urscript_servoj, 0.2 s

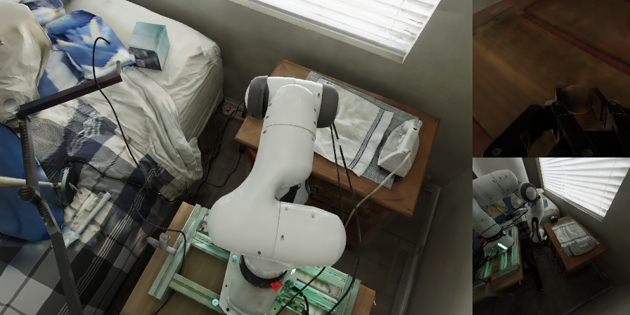R joints 14 82 -2 -112 -131 121 140, 402 -65 89, 56 -55 -63, 2 76 -65, 38. Camera -202 -3 1433, 41 17 -89, 40 -92 1
servoj([0.2426, 1.4273, -0.0280, -1.9497, -2.2801, 2.1146, 2.4352])
rq_move(146)

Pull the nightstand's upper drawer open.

servoj([0.2332, 1.4123, 0.0004, -2.0067, -2.2257, 2.1310, 2.4292])
rq_move(255)
